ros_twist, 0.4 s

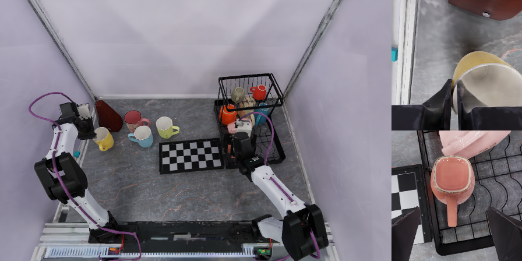R 352 -227 142, 82 -5 -57, -6 -100 1, 87. L 422 458 110, 49 9 -87, 21 -98 2, 6. Camera -94 -40 981, 53 0 -85, 0 -100 0

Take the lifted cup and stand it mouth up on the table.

right_twist: {linear: {x: 0.000, y: 0.000, z: 0.000}, angular: {x: 0.00, y: 0.00, z: 0.00}}
right_gripper: {position: 0.087}
left_twist: {linear: {x: 0.000, y: 0.001, z: 0.001}, angular: {x: 0.01, y: 0.00, z: 0.00}}
left_gripper: {position: 0.000}
